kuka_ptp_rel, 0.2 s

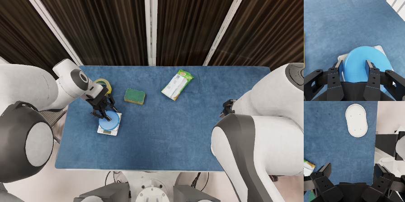R joints -1 -42 1 -154 0 112 45, 322 -251 306, -2 -2 -100, -100 0 2, 85. L joints 2 26 4 -124 -32 117 99, 447 208 48, -37 -49 -79, -88 45 14, 44. Camera 194 -12 846, 38 2 -92, 3 -100 0

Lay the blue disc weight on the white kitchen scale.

L: PTP_REL {A1 0.00, A2 0.09, A3 0.10, A4 0.04, A5 -0.26, A6 -0.03, A7 0.37}
L: GRIP(55.4)
